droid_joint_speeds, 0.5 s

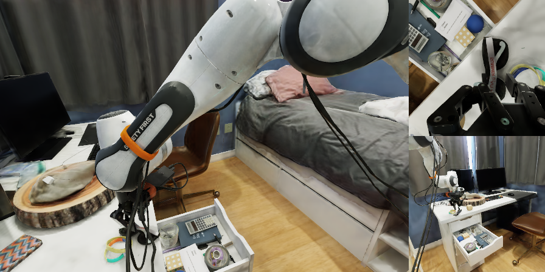R joints 42 45 0 -92 -2 136 5, 511 463 49, -1 -2 -100, -63 78 -1, 36. Camera 11 466 524, 83 -39 -39, -43 -90 -2

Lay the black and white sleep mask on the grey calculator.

[0.00, 0.05, 0.00, 0.01, 0.00, 0.04, -0.01, 0.59]
